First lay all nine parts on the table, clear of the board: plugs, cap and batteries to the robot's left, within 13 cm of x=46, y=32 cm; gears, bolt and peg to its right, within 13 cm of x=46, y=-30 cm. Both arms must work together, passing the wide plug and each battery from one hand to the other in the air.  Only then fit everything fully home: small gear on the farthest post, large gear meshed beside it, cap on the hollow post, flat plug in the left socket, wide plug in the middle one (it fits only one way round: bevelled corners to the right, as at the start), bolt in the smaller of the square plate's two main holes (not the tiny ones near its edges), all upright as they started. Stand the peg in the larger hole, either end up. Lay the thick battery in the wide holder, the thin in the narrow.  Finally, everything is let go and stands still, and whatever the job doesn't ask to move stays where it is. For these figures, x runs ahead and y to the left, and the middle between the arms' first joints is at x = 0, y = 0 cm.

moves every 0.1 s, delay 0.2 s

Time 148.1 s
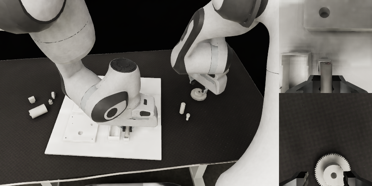C547 R561676420501600501562500421049e557540343 L492677370500600500600500494014e454532323

R503494488 L499497499
R502495491 L499497499
R501497495 L499497499
L499497499
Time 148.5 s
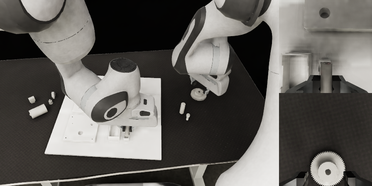C547 R562675418500600500562500422049e557539341 L492677370500600500600500494014e454532323

R499502501 L499497499
R499503502 L499497499
R499503503 L499497499
R499503503 L499497499
